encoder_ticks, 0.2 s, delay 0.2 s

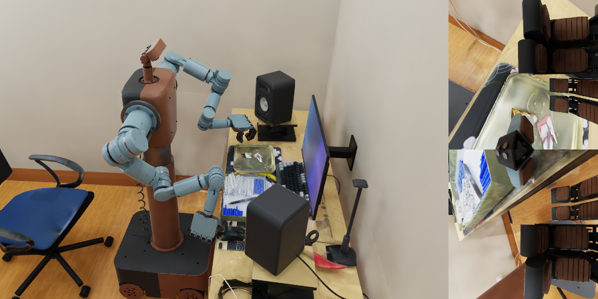R joints 123 -113 84 72 -29 -123 -73, 329 -309 -16, 26 89 -38, 60 16 78, 41, tips -69 -71 108, -79 -122 116, -57 -136 114, -14 -82 62, 5 -92 53. L joints -155 -97 16 85 1 -125 81, 415 269 89, -18 7 -98, 61 79 -6, 40, tips -73 77 106, -77 126 112, -53 137 111, -12 82 60, 8 92 54. Camera 495 -1561 1272, -9 82 -56, 99 10 0
3447,765,3004,2865,1719,650,1219,41,-69,-71,108,-79,-122,116,-57,-136,114,-14,-82,62,5,-92,53,283,947,2226,3009,2056,631,2964,40,-73,77,106,-77,126,112,-53,137,111,-12,82,60,8,92,54

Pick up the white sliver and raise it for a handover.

3447,766,3002,2865,1720,648,1218,36,-69,-71,108,-78,-120,115,-56,-133,113,-14,-82,62,5,-92,53,288,947,2227,3010,2056,632,2963,42,-73,77,105,-76,125,112,-53,136,111,-12,82,60,8,92,54
